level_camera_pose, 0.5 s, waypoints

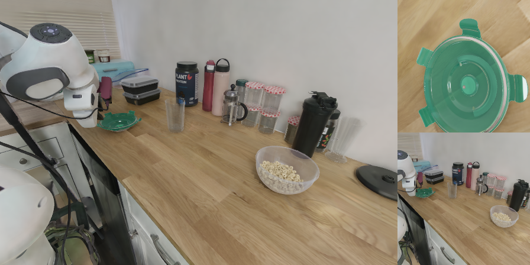R -357 285 635, -15 80 58, 19 60 -78, 30. Camera 394, 1 49 87, 100 -3 0
R411571409485580558519560422030

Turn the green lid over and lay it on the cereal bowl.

R421582408481571568519571432030
